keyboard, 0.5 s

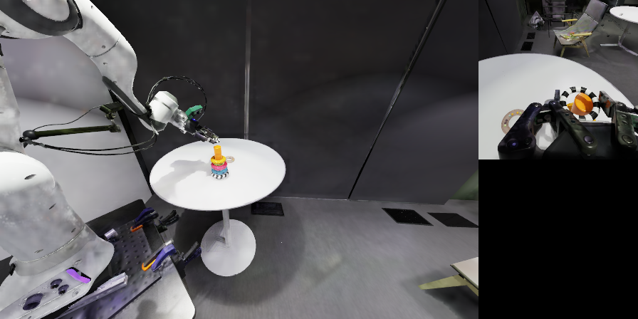R -133 274 715, 86 50 -12, -12 -1 -99, 59. Camera 498, 0 49 87, 100 1 0

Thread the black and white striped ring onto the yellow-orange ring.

> d6 f3 s15 x15
